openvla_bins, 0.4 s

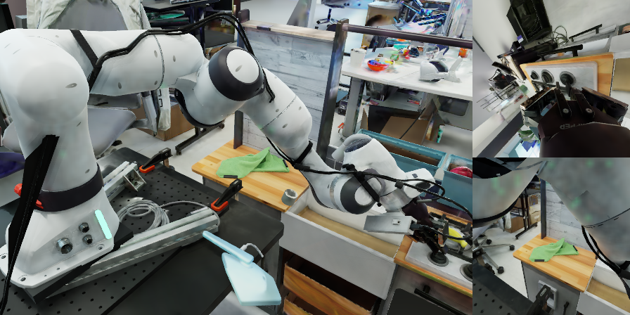R 506 226 904, 64 75 15, -39 15 91, 18. Camera 722, 0 -85 -53

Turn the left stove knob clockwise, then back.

128 128 128 119 117 126 53
